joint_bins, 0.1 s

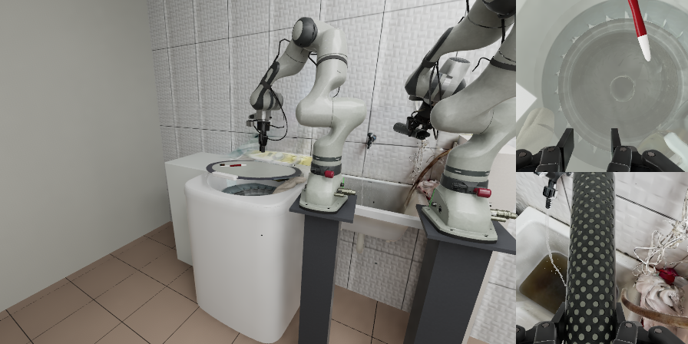R joints 11 -37 8 -173 33 166 -35, 400 -121 330, 49 20 -85, 37 -93 0, 46. L joints 18 16 34 -128 -6 139 -73, 319 642 203, -10 3 -99, 80 60 -6, 40. Camera -951 78 513, 86 40 -31, 42 -91 -1

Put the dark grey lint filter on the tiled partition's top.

119 126 129 129 125 125 131 15 132 135 129 136 124 126 125 116
